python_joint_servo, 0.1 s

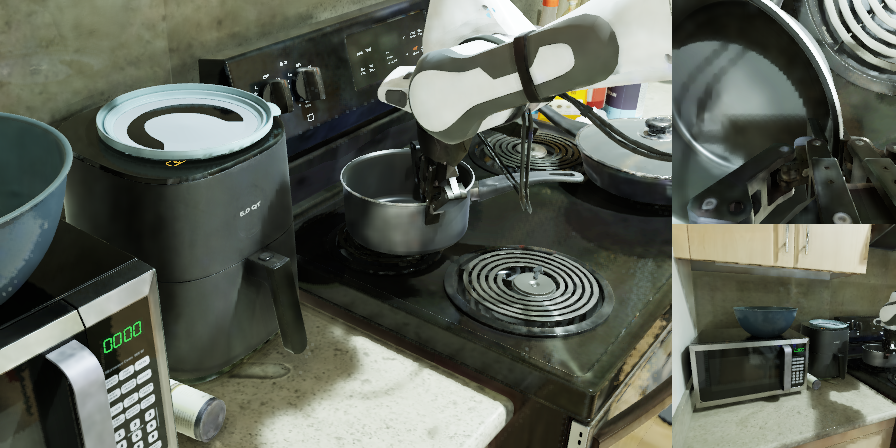R joints -39 39 13 -80 -13 131 -73, 675 -389 108, 16 -15 -98, -77 61 -22, 11. Camera 242 533 648, 47 -74 -48, -84 -54 0
arm.servo_j([-0.680, 0.687, 0.222, -1.402, -0.231, 2.287, -1.272])
arm.gripper.move(0.011)

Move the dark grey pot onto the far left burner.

arm.servo_j([-0.754, 0.761, 0.300, -1.307, -0.209, 2.282, -1.547])
arm.gripper.move(0.000)
